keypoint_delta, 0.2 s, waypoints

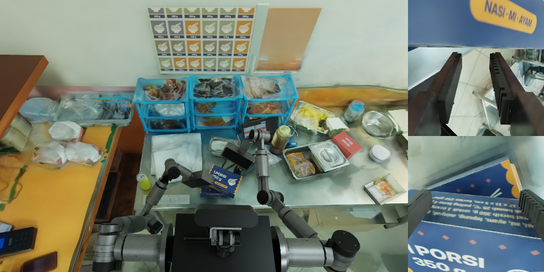R 115 1175 560, -32 94 -12, 86 23 -46, 65. L 46 1175 445, 70 70 -15, 68 -72 -17, 21. Camera 1284, -1 83 56, 100 1 0

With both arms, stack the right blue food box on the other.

R488503497503500500493498500 L488502505503495497498502500
